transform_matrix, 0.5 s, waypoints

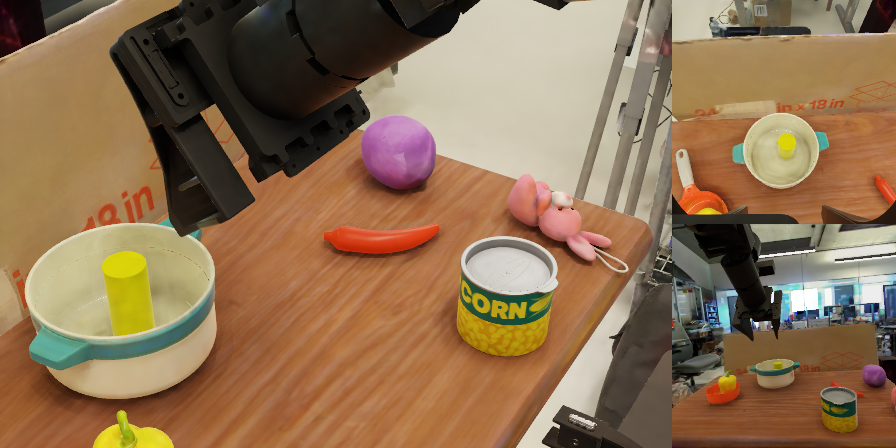R 538 -2 165, 76 -2 -65, -1 -100 1, 65. Camera 198 367 494, 48 -66 -58, -81 -58 0
matrix: 0.646 -0.009 0.763 0.538 0.006 -1.000 -0.016 -0.002 0.763 0.015 -0.646 0.165; gripper: 0.065

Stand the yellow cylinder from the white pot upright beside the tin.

matrix: 0.653 -0.011 0.757 0.582 -0.007 -1.000 -0.008 -0.006 0.757 0.000 -0.653 0.122
